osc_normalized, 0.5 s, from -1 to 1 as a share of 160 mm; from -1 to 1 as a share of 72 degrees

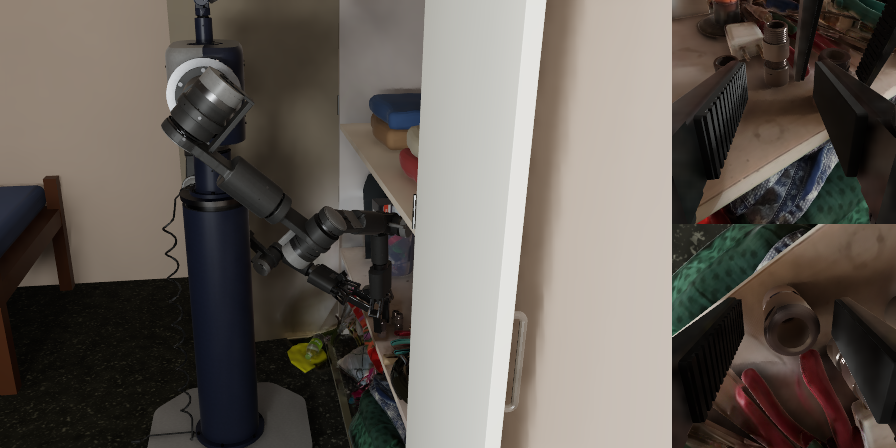R 457 -86 40, 7 10 -99, 57 81 12, 48. L 430 -12 70, 77 -54 -34, -57 -82 1, 36. Camera 80 -1768 977, 13 93 -34, 99 -14 0

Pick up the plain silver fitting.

[0.000, 0.002, 0.000, 0.000, 0.000, 0.000, -0.09, 0.000, 0.000, 0.000, 0.000, 0.000, 0.000, -0.02]
